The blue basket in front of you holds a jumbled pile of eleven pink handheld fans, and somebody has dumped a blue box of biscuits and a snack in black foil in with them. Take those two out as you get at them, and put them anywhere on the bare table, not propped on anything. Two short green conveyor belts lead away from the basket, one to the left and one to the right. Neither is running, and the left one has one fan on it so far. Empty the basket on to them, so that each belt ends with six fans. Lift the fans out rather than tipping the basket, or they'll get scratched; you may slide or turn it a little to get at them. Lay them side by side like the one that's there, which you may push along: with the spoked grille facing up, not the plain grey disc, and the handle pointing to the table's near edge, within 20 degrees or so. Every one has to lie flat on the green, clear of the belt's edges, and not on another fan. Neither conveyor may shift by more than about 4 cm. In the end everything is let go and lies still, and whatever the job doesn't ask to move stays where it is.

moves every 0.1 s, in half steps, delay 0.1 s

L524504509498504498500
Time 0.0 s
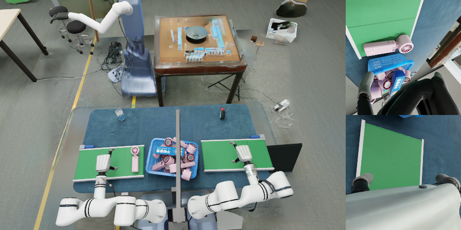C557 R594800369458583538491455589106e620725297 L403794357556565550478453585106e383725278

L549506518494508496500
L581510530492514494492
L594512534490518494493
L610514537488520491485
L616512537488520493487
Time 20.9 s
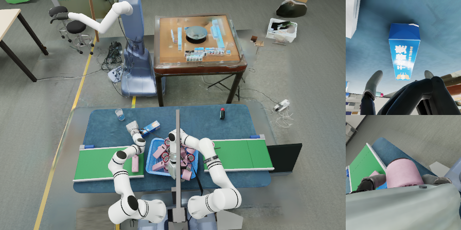C557 R517810335585551484453557433061e542731347 L432824425551579533443503582076e426737335

R498434502
R498430502
R498430504
R500440504
R498450502
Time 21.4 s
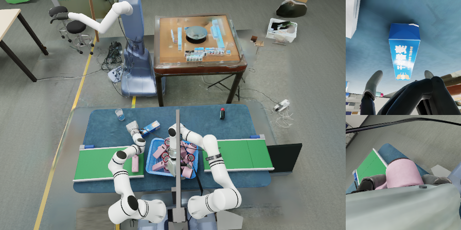C557 R517795335585551484453557433061e544723348 L432824425551579533443503582076e426737335

R498472500
R498490500
hold
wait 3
R501476524506492502490 L520482497506508504495
R502456546512486505490 L538464496514514509495
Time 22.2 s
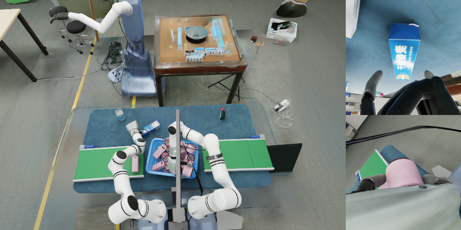C557 R518789336585552486454557432061e544719348 L433824425551579533443502582076e426737335

R501434572520476509490 L560444493521524513495
R504424588524470511490 L571430489527528517500
R503422598525466515490 L581420484533532518500
R505426604525462519490 L585416480535532518500
R509436603525460525490 L582412470537530516500
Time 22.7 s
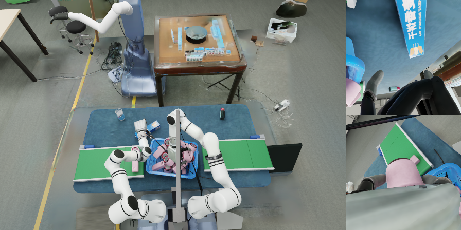C557 R518771360575562523467566432061e542707346 L453806420550577539467475591074e424733335

R511448599523460527490 L580410466539528514500
R516458593523458529490 L570406459539526512500
R518464585521460531490 L568404451540526510500
R521470575520460533490 L559402445542524510500
R521474567520460533490 L553400442542522510500
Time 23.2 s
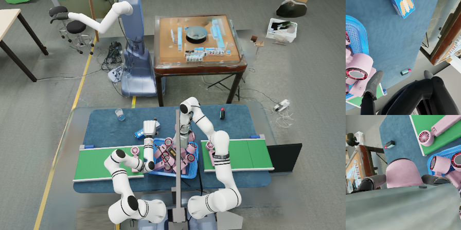C557 R521762381543570557475570434061e552701345 L470785410553567551490445583074e425732336

R520480551518460535490 L557404443540522508500
R520484537518464535490 L563406445540522508500
R519492521516470533490e601508483 L577422448536520508500
R515498513517472531490e593514478 L584432454534520508500
R512504507513480525490 L588448462528520507500e524520501
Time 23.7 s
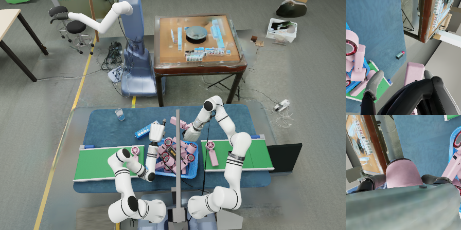C557 R525758391498565576476574437061e574702344 L486762397558553562510420559074e431733337

R510504504509486520490 L581458472524516507500e516524499
R500500502505492512490 L569474477516514505500
L557480483512512505500
R496496502 L530490491508506502500
R496496502 L512498497e496510496
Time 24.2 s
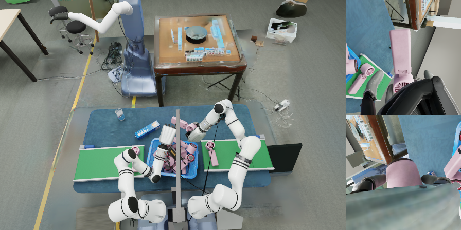C557 R527759391485560579474574438061e584705341 L502754391562546563520412543074e437736338

R496498502 Le490508496
hold
hold
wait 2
R517518483494498504490
R534538468488498507490
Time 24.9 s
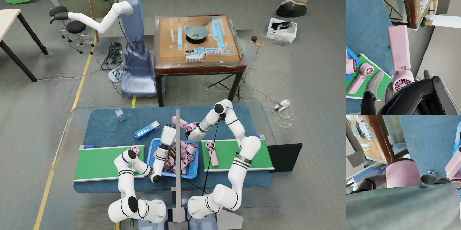C557 R527759391484560579473574438060e586706341 L503754391563545563521412542074e437738337

R553562446477500511490 L517516489488504501500
R557570431471500517490 L531534477476510503500e486502497
R556568425467504520490 L548550466466514504500e488498497
R550560426467508524490 L552558458460516506500
R533542441473508523490e537568470 L554560452458518506500
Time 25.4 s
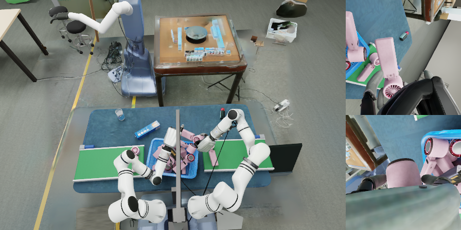C557 R539773376475572565463555425060e598717335 L510761385566557549526422556074e436738337

R524532455479508519490e525560475 L548556454460516506500
R507514478489504512490 L538544462468512504500
R504506492 L529534469474510505500
L515518485486504501500
L504504496
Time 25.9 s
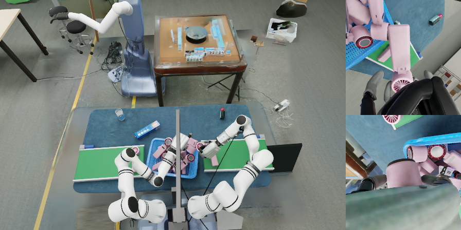C557 R543779369470576557455541421060e603726330 L521773376567570523537442572074e437735338

hold
hold
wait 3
L508518508498502494500
L515536517495504488500
L510530508496504494500
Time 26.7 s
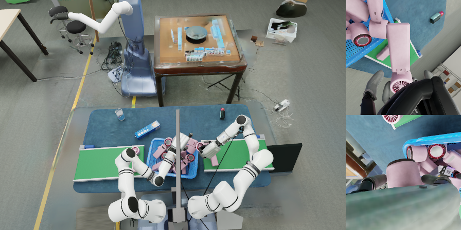C557 R543779369470576557455541421060e603726330 L522775377570568521535442573074e437736338

L512522507498504498500
L518524509498504494500
L516530509496502496500
L512524505498502498500
L508514502
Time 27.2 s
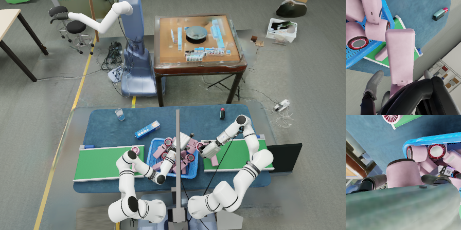C557 R543779369470576557455541421060e603726330 L525781380574565517533442574074e438740337

L508512502
L510512502500502498500
L512512503
L510512500
L510512500
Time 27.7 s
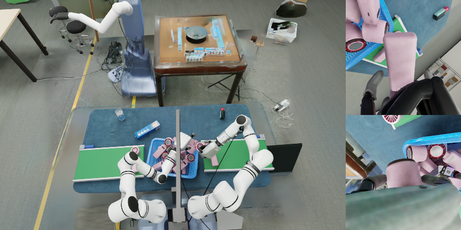C557 R543779369470576557455541421060e603726330 L527784381575564517533442574074e439742336

L508508500
L504504498500502502460
L502500498500502500460
L502500500500500500460
L502496500500500500461
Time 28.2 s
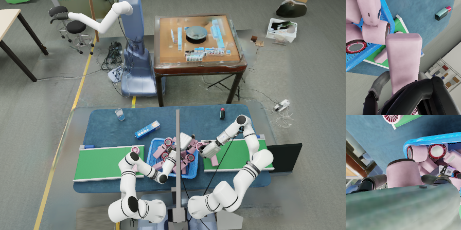C557 R543779369470576557455541421060e603726330 L528786381575565516534442574044e440743336

L502496500500500500461
L502496500500500498461
hold
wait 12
R500500498500498500533
R500500498500498500533
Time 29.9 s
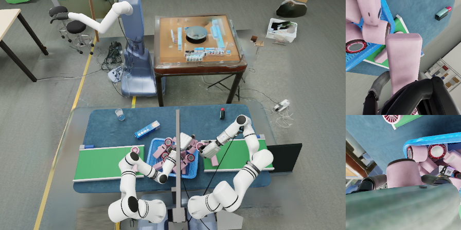C557 R543779369470576557455541421060e603726330 L528786381574565516534443575044e440743336

R500500498500500500523
R502502502500502500506 L496508500
R504502502 L496508500
L498506500
L498504500
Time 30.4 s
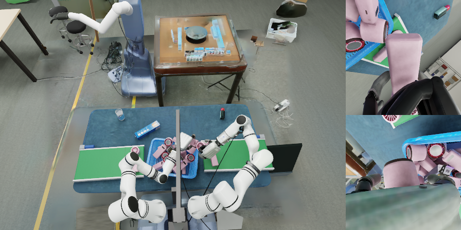C557 R543778369469576557455541420081e603726330 L528785381575564516533442574044e440743336

R508490490
R517480483
R521472477
R523472475
R523472473 L472502503490496502490
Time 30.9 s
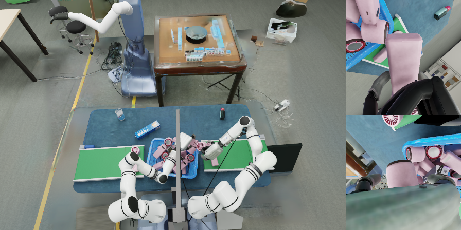C557 R546775365469577557455541420081e606724327 L528786381575564516533442574044e439742336

R521474475 L444504507478490501490
R511484486 L409506516466482500490
R504494496 L393510515458478500490
L383516515456472502490
L383518509454468502490
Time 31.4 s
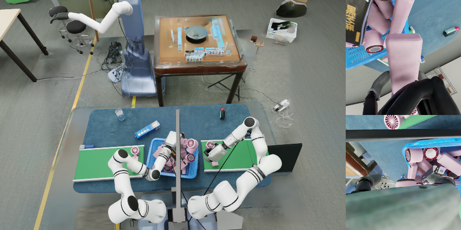C557 R550772361469577556455541420081e609722323 L509788383573568508523465591044e427733336

L390524501456464502490
L394528499460460504490
L400530495464456504490
L400528495470452505490
L400524493476448507490
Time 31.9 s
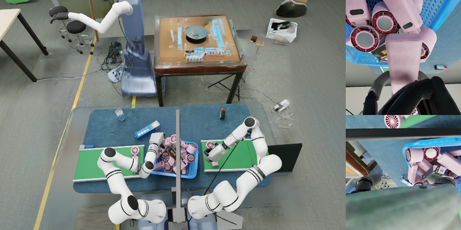C557 R550771362469576557455541421081e609722323 L482795383568573508488500599044e417721333

L396520493480446507490
L390512497484446507490
L386510499486446509490
L380506500490444510490
L378506498492444510490
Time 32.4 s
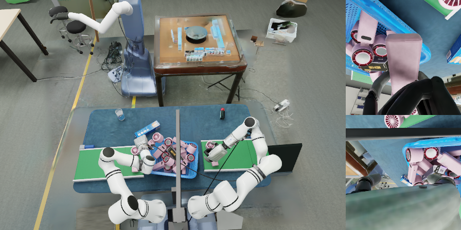C557 R550771362469576557455541421081e609722323 L454799382555580526444512582044e417720333

L376510494491442512490
L380512492493442512490
L393522481493444512490
L401530473491444514490
L420546460489448512490
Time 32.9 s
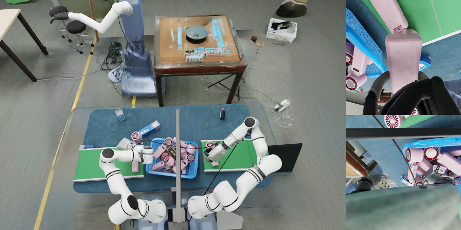C557 R550771362469576557455541421081e609722323 L423803380527586542410508542044e417724333

L434556453491450512490
L457564444492454510490
L471566443492458510490e542546508
L484558451492470506490e540534508
L494546462494478504490
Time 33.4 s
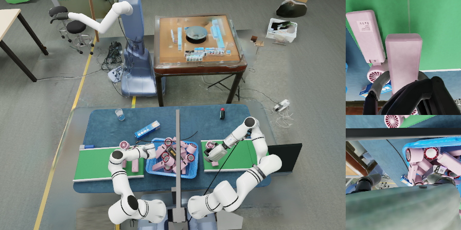C557 R550771362469576557455541421081e609722323 L410817367501591542400501501044e424736334

L497524480498488502490
L502508494
hold
hold
hold
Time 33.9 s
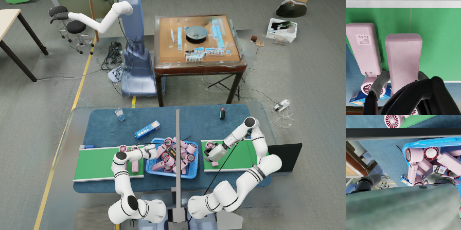C557 R550771362469576557455541421081e609722324 L409822364497591540400500494044e428740335

hold
R484498507496512496500 L496504498
R465496514492522492500 L494508498500500502490
R445494523490532490500 L498520496
R435496527489540487500 L502532498
R426494531489544487500 L504538498
R422494530489546485500 L504540500
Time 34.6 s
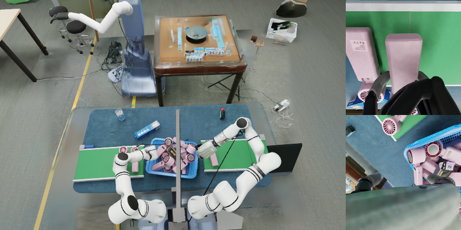C557 R539770366493584553437538432081e607718326 L409826363496591540400499493044e429743334

R423494528489546485500 L502532500
R425496527489546485500e454474542 L502524500
R429498525491546486505e448474544 L500510502500500500515
R427498523493544488505 L500504500500500500515
R433500519495542488505 L500500500500500500514
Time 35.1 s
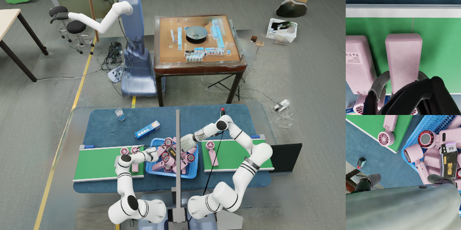C557 R521769372526589537417540461082e596711335 L409832363496592540400499493045e432747333

R439502517497542488500 L500500500500500500505
R445506513498540490500 L500482500
R449508514502540490500 L500462500
R453512514504538492500 L494448506502504500500e477454511
R455512514508534492500e437476515 L489444512502510502500e475448511
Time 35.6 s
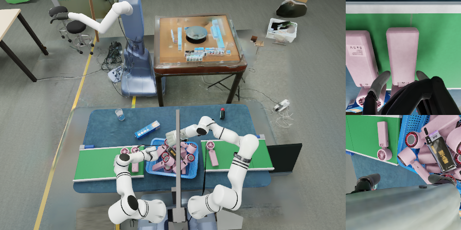C557 R507771375545588517412547494084e581700341 L409827364497591541400499494047e430743334

R461516512508534494505e439482511 L475452519500520504500
R461518510510530496505 L469464527502526504500
R467522510512530497500 L465478528502528504500
R469524513514528499500 L469486527502528504500
R471528515516526501500 L481496515502516502500
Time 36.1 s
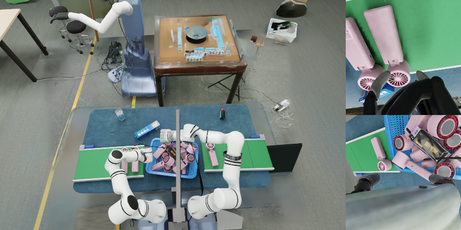C557 R497775378551586507416548527086e566695343 L403818369502591542401495514047e422734334

R473532517518526503500 L494500504
R477538519520522507500
R481542523522518511500
R489548526519512517500
R493550528517506519500
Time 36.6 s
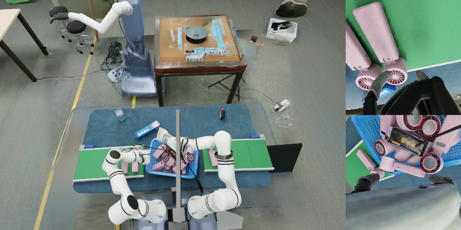C557 R490783383543590509421533553086e556699345 L401817370503591542402494519047e420732333

R503552530515502521500
R501552528513496525500
R507550526509492524500
R507546522505488524500
R505538518501490520500
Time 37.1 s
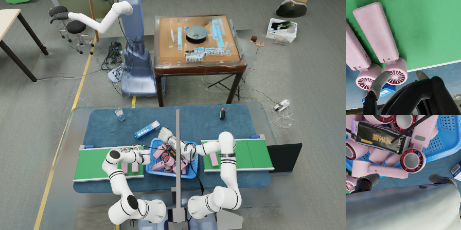C557 R490794391523595521416508554086e567717349 L401817370503591542402495519047e420732333

R505530516501492516500
R500514508502494510500
R500508500
R496500498
hold
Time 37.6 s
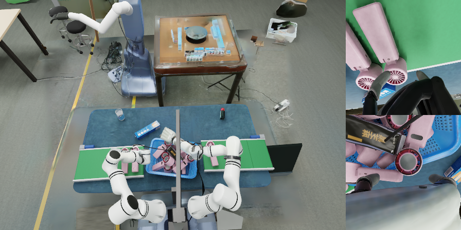C557 R491799394513597522413500550086e576729346 L401817370503591542402495519047e420732333

hold
R494520502
R492540504
R492556502
R492562502
R492556500
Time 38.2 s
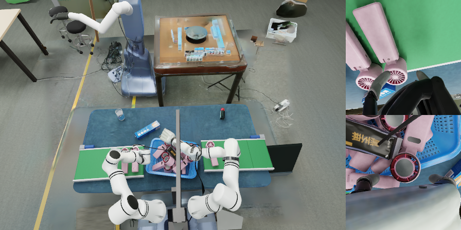C557 R489806395512597523413499550086e575735346 L401817370503591542402495519047e420732333

R494546498
R498526498498500500460e490510500
R500512498498500500460e494496504
R502502502502498498460
R502502502502500498460
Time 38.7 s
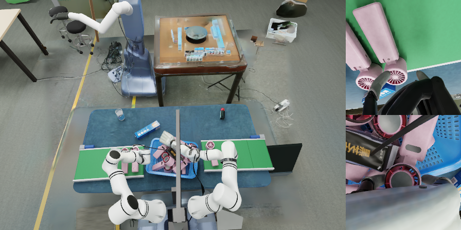C557 R488814394511597521413499550060e573741345 L401817370503591542402495519047e420732333

R502502502500500498460
R504500502500500498460
R502480502
R502460502
R500438502
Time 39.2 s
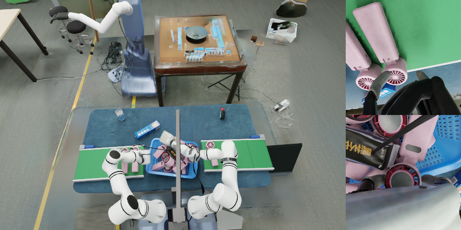C557 R488812394512597521413500549060e573738345 L401817370503591542402495519047e420732333

R498426502
R496428504
R496438504
R496464500
R494484500
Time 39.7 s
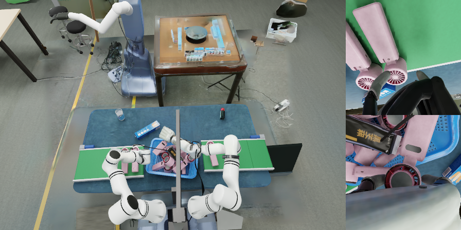C557 R489797395513597521413500550060e574725347 L401817370503591542402495519048e420732333

R496496498
R496496498
R496496498
R496496498
R496498500
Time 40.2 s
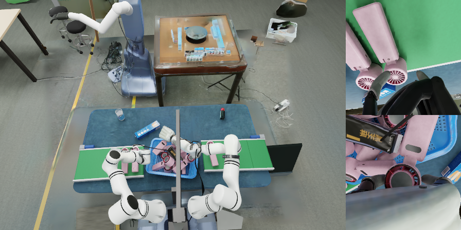C557 R488796395513597522413500550060e574725347 L401817370503591542402495519048e419731333

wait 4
R500496496508502504490 L502498504494510496513
R502492490516502511490 L502496508490520490513
R505490482521502517490 L501490514487530483516
R507488480525502519490 L503488514483536481512
R507486476527502521490 L509480512483538477508
R509488474527500521490 L520476509481538473500
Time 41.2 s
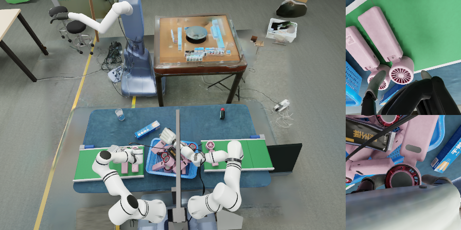C557 R489792392501592540415480548060e581739342 L402816372523594527410510542064e410721329

R509488470527496521490 L532464501477536471500
R511486469527494521490 L544454494476534467500
R514484465525490523490 L563442487478526465500
R518484461525486523490e538526450 L571434481478520463500
R526476453529480521490e538502466 L585428478476516461500
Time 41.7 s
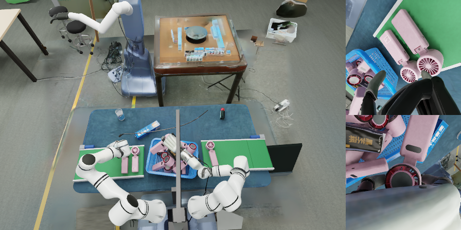C557 R490787385479578559420451535060e591756328 L413804370551586494434544561065e402704319

R531470445531476523490 L593422478476508461500
R533460443533470528490 L601422477474506459500
R531452439533466530490 L603422475474504459500
R521442447533466530490 L605424479472502459500
R506436454531464531490 L607426483472504457500
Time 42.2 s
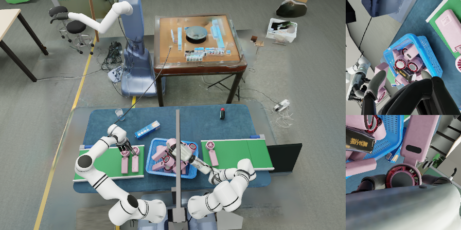C557 R496776371445551566432427499060e595756324 L436785364575560471460575552065e403698317

R490434467527468531490 L605430487474504457500
R481434477525472529490 L601432489476504457500
R479442487519480525490 L592438492478506461500
R480452493515486521490 L582442494482506465500
R488476497507492512490 L566454495485504471500
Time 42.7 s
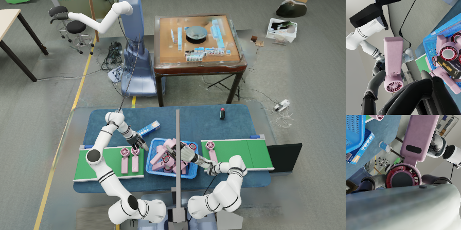C557 R493762364421522557454417469060e586758329 L460768362588523459493593536065e410703326

R498490498504498504490 L550464496489504477500
L528482497495504488500
L512494499
hold
hold
